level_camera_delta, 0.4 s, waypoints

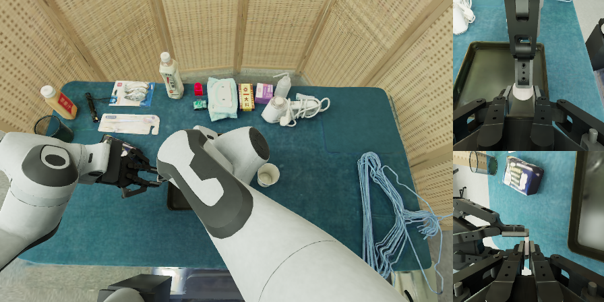R -163 663 174, -71 71 -2, 71 71 1, 6. L -196 673 174, 71 71 2, 3 0 -100, 26. Camera 882, 1 94 35, 100 -1 0

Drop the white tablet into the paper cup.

R513494501501497498494 L500500500500500500524
